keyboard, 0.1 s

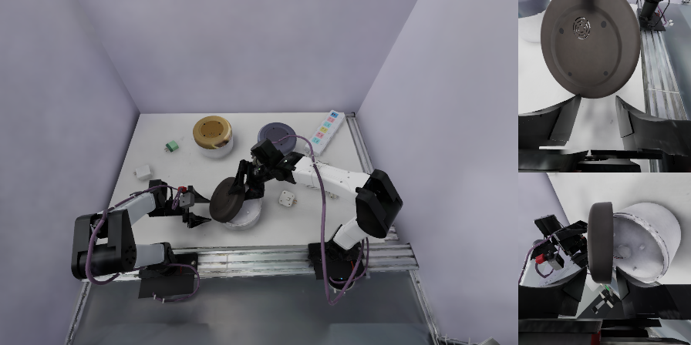R -63 703 330, -71 70 2, 70 71 -7, 60. L -183 787 298, 95 26 16, 16 0 -99, 71. Camera 857, 1 86 51, 100 -2 0

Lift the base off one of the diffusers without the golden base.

R> x1
